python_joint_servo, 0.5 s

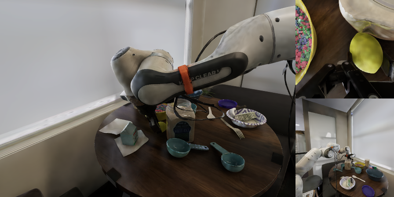R joints 26 42 3 -62 -22 92 -20, 664 241 38, -1 -39 -92, -78 58 -23, 47. Camera 293 622 393, 68 -62 -38, -70 -71 -8
arm.servo_j([0.447, 0.740, 0.049, -1.076, -0.380, 1.598, -0.350])
arm.gripper.move(0.047)

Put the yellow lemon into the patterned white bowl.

arm.servo_j([0.469, 0.704, 0.044, -0.968, -0.391, 1.520, -0.360])
arm.gripper.move(0.007)
